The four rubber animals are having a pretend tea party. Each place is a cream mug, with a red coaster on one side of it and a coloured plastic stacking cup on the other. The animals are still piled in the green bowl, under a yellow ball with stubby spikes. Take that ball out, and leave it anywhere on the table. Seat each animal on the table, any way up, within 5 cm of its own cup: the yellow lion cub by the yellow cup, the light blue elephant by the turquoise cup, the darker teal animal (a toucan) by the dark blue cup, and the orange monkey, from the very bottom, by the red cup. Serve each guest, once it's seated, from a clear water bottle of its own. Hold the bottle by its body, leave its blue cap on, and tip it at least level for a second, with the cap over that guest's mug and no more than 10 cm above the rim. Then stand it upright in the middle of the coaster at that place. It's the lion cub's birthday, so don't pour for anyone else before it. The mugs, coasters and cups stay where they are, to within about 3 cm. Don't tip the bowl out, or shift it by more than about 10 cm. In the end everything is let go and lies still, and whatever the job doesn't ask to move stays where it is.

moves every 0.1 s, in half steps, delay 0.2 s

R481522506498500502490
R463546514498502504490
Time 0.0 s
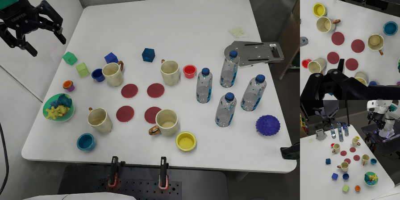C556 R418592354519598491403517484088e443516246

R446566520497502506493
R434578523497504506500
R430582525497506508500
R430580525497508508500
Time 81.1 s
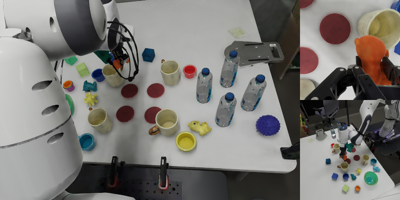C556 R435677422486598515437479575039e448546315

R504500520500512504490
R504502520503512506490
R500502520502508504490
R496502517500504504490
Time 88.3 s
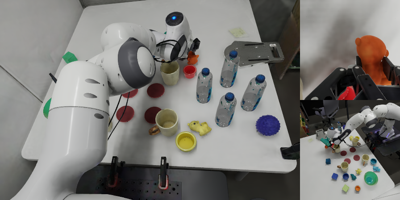C556 R521708446520593531586468541039e461597332

R507532513508504497490
R507532513508504497490
R505530514508504497490
R505524514508504497490
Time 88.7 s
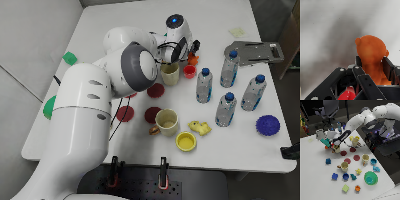C556 R521711446520593532585468541039e462600332

R505518514508504497490
R505514514508504497490
R507512513508504497490
R505512510506504497490
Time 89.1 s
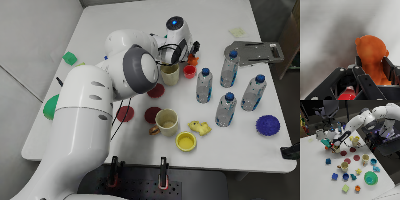C556 R521713446520593532585468541039e462602332

R505510506
R502506504
hold
hold
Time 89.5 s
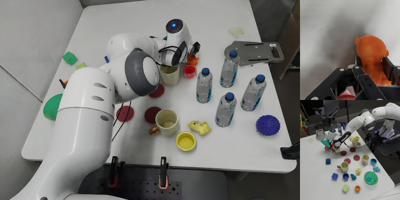C556 R522715447521592534586466538039e462604331

hold
hold
hold
hold
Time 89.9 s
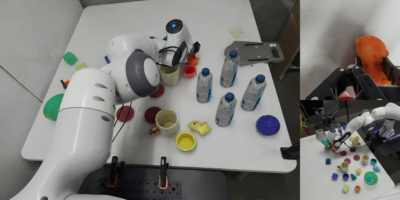C556 R522715448522591534586465538039e463605331

R498498498500500500540
R498498498500500500540
R498498498500500500540
R498498498500500500540
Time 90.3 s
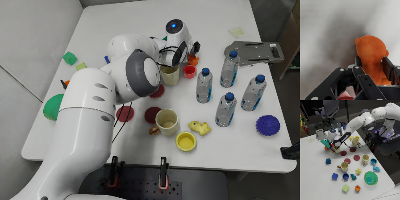C556 R522715448522591534586465538043e463605331

R498498498500500500532
R498498498500500500523
R493456489500500500514
R488412481498500500505
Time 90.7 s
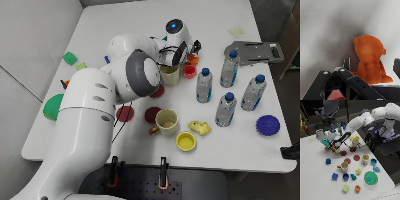C556 R522714448522591535586465538078e463604331

R484376465488498501500
R481352450478494502500
R485358433462490502500
R490376419450488501500
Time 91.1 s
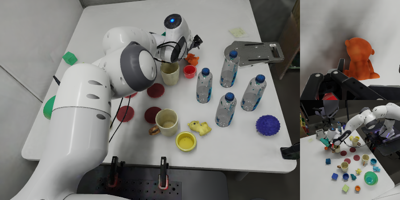C556 R523704449524590536585463537088e461597332

R495398412444488500500
R501414411441486496500
R501430411441486492500
R499438416442486488500
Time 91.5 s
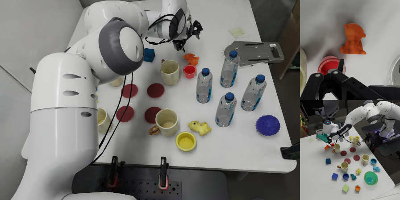C556 R522686442523596517582471549088e457582331

R493450416446486483500
R489460415448488479500
R487472409447488475500
R484478405449490471500
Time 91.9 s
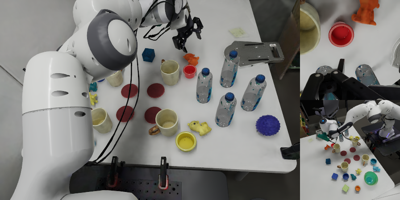C556 R523678430530595492577481561088e455578330

R486488401449492469500
R489496397449494469500
R492504398451496471500
R497506408455498472500
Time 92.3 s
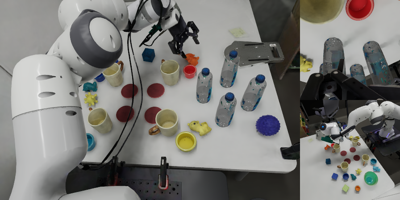C556 R520675417543586472571487569088e448579331

R500504424464500478500
R501500436468500481500
R502496445472500483500
R501494452476500486500
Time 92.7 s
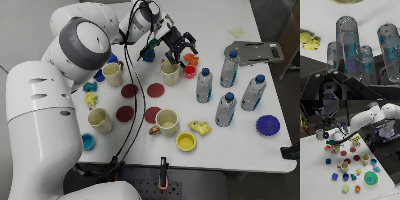C556 R519678405554572456568493573088e441582331

R498492460479500488500
R496490464481502490500
R497490468483502490500
R497488472487502491500
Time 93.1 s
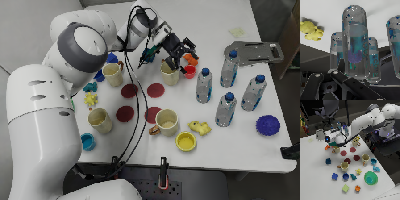C556 R519679400559563450567497575088e439586331

R497488474487502491500
R497488474487502491500
R498488476487502493500
R498488482489502495500
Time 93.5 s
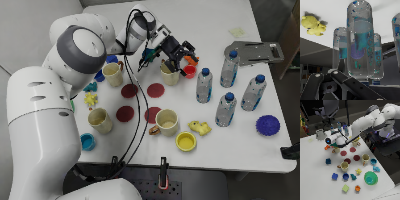C556 R519679397561559447566498575088e438587331

R499488486494502497500
R499486488494502497500
R497484490496502496500
R497486490496502496500
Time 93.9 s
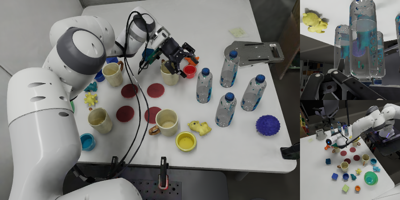C556 R519680395562557446566499575088e437588331

R497488492
R497494494
R498498496
hold
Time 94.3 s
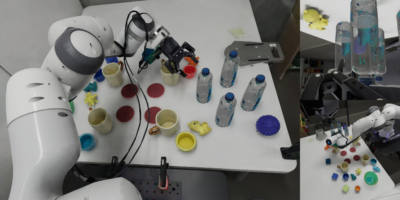C556 R519678394563555445567499575088e436588331

hold
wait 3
R518518484
R537534468
R548544461
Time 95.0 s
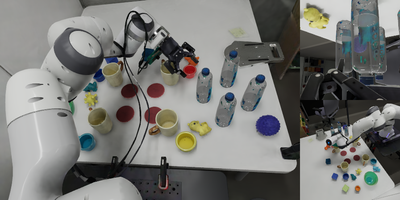C556 R519678394563554444567499574088e436588331

R545542469
R542540476
R534534482504498504500
R531530487504496504500
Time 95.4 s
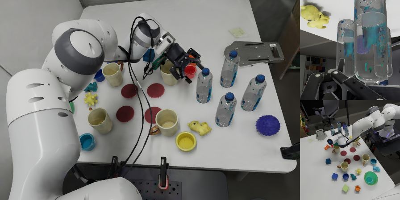C556 R524682388562553442568500573088e436589331

R527526491504496504500
R523524494504496504500
R518520498504496504500
R518520498504496504500
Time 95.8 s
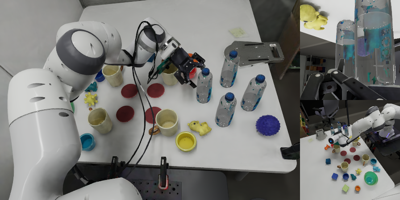C556 R528685384562553442568501573088e437589332

R516520500504496504500
R518520500504496502500
R518518500
R514516503
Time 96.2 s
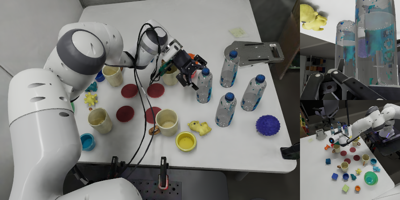C556 R530687382562553442568501573088e437589332

R511514507504496502500
R509510509504496502500
R507510511504496502500
R507510511504496504500
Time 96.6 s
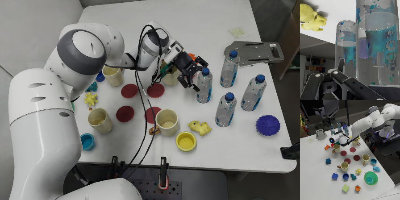C556 R531688381562553442568501573088e437589332

R507510511504496504500
R507508507
R504506504
R500504502
R498504500
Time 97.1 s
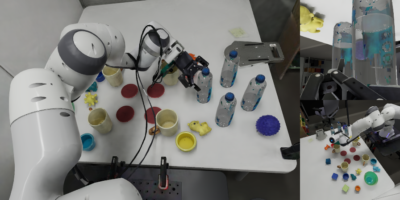C556 R532689382562554443567500574088e438589332

R496502500
R496500500
hold
hold
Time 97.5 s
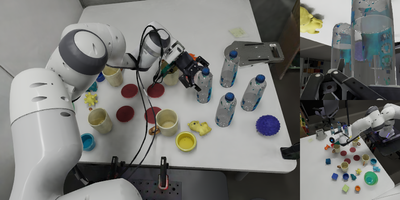C556 R532690382562555444567500574088e438589332

hold
R498498500500500500460
R498496500500500500460
R498496500500500500460
R500496500500500500460
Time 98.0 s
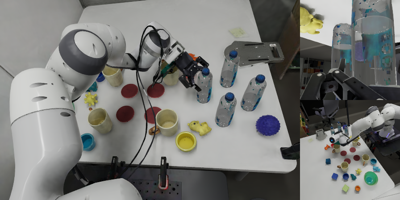C556 R532690382562555444567501575080e438589332

R500498500500500500460
R500498500500500500460
R500498500500500500460
R500498500500502500460
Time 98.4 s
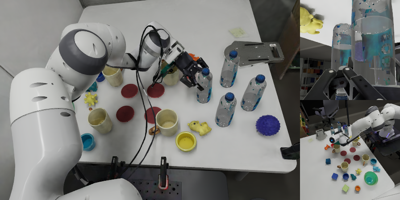C556 R532690382562555444567501575062e438589332

R500480500
R500462500
R491444493501502506490
R482432486499502514490
R467426471501504530490
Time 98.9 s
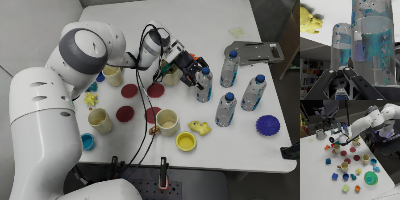C556 R532688383562556444567500575062e438587332

R452426459502504542490
R439432450503506552490
R430440447506508560490
R426448445506508562490
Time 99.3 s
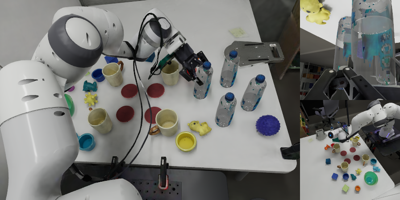C556 R530679382554563444566509575062e439576329

R426452443507508564490
R424454442504508562490
R420456442502508562490
R414462445500508562490
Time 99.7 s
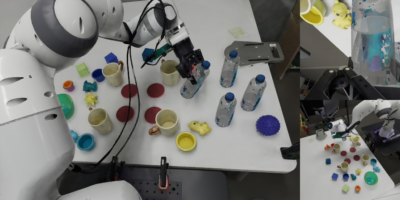C556 R521672376534577446562525574062e443560323

R412466445500506562490
R408474445498506562490
R408480445496504563490
R406486447496504561490
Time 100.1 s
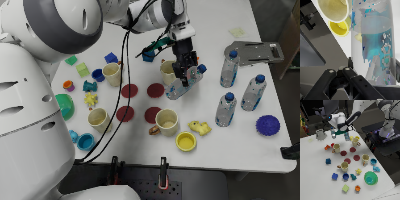C556 R510666370509584446553542574062e449549317

R404490448496504561490
R404498450496506561490
R404502450494506561490
R407512451496506561490
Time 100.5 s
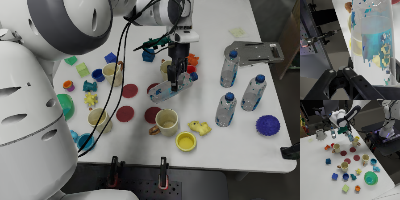C556 R499665364488583445540555574062e454545314

R407518453496506561490
R407522453496508561490
R411522455496508559490
R436520468497508545490
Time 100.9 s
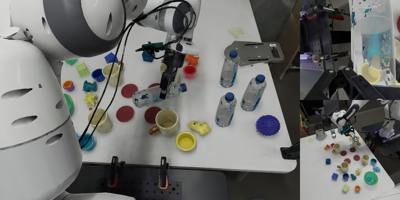C556 R484667357462574444519565573062e458544313

R445522473496508539490
R451520477496506537490
R452520479494506535490
R458518480493508531490
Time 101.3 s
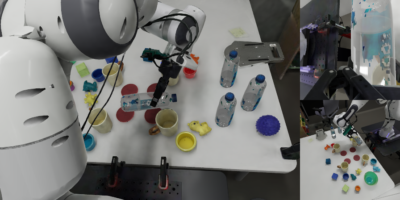C556 R474669352447564445504567574062e462546313

R471516487492508523490
R477514488494508519490
R479512490494508519490
R479510490494508519490
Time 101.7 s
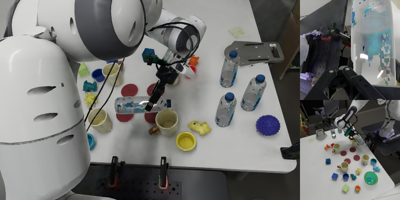C556 R468671349440557444495567574062e464548315

R477510490492508519490
R479512490492510517490
R479512490492510517490
R485510491493508513490
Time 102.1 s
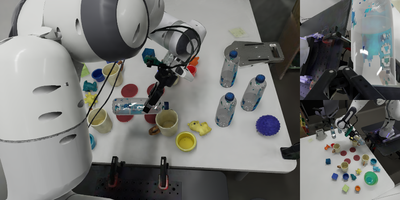C556 R466671348437554444491567574062e465549315

R489508495493508511490
R492506497493508509490
R494506497493510507490
R496506498493510507490
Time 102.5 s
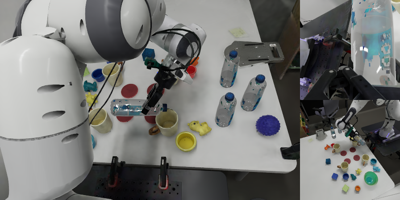C556 R464672347435551444489566574062e465550316

R496506496493510507490
R500506496492508505490
R502506500494504503490
R504504502
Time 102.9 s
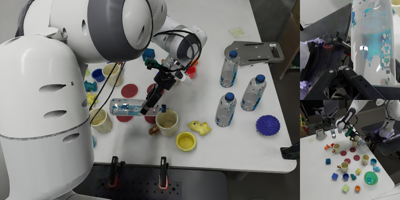C556 R463672347432549445489567573062e466551316

R503500506
R503498508
R501498506
hold
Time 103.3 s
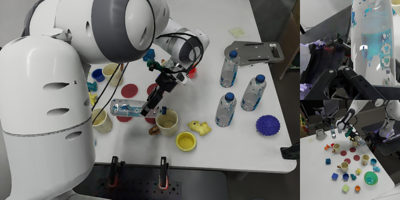C556 R463673346430546445489568572062e466552317

hold
hold
hold
hold
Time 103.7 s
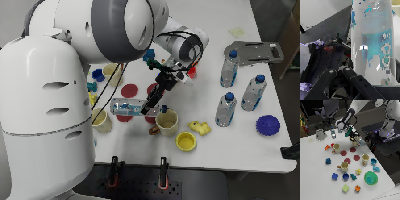C556 R463672347431547445489568572062e466552317

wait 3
R505502514498500482490
R509504529495500466490
R512506543495500450490
R513506551496496442490
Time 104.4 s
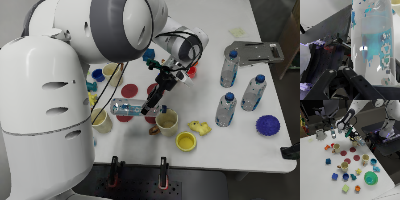C556 R464673348432548445491570571062e465552318

R515502551496494438490
R517500549496494438490
R520500540498496438490
R522502534498496440490
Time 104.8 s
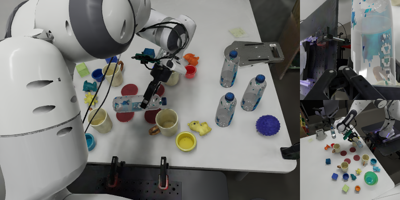C556 R465674355446561442509573568062e458551318

R521502526498496440490
R520502520498496440490
R518502518500496440490
R516500516502496441490
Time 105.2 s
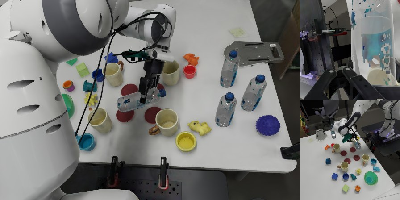C556 R466675360468571438530570565062e450550318

R516502514502496441490
R515502511502494441490
R517506508502494441490
R517510506504492441490
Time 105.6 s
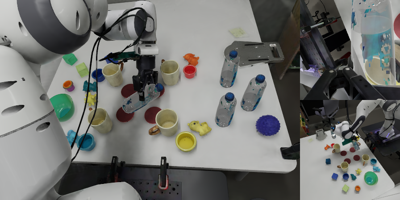C556 R467675363490576435548560563062e441550317

R519514506504490441490
R519516508504490443490
R519516508506488443490
R519516510506488443490
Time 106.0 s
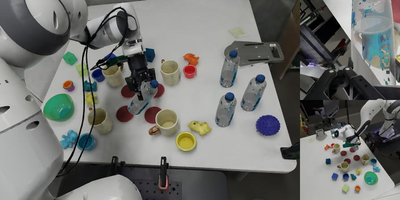C556 R468675363514574434563544564062e432551316

R519514510508488443490
R517514512508488443490
R518518514508486443490
R518522516506486443490
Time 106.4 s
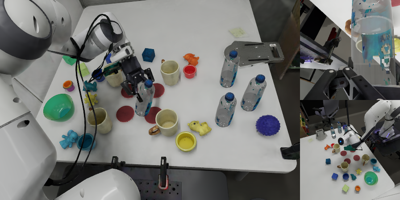C556 R469676364537567436571524566062e423555316

R518528518506488457490
R516530518503490472490
R518528516503492486490
R518526516501494494490
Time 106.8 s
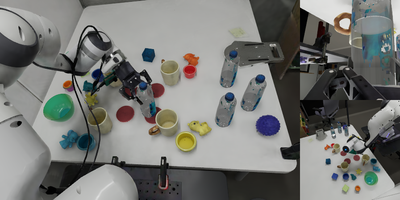C556 R469678363555557439572504569062e414561316

R516524516502494498490
R512524517502494500490
R510522515502494502490
R508526515502494502490
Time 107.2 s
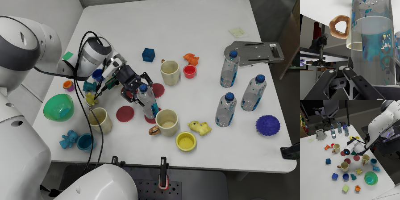C556 R470681364558554439572500569062e412565317

R508528515502494502490
R506532516502496504490
R505536514502496504490
R503532514503496506490
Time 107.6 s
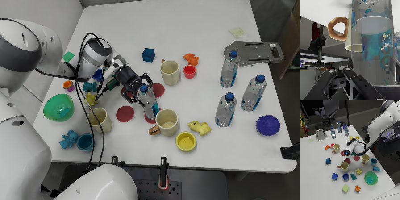C556 R471683364559553439572500570062e412567317

R501528512503496506490
R499524512503496506490
R497520510505496506490
R497520510505496506490
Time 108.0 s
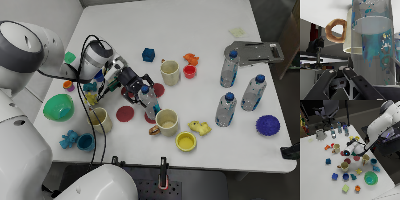C556 R472685364560552439571499570062e411569318

R497518510503496508490
R499514506503498506490
R502508504
hold
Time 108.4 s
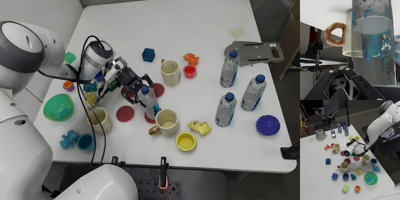C556 R471687365560554441571499571062e412569318

hold
R498494500
R498494500
R498494498
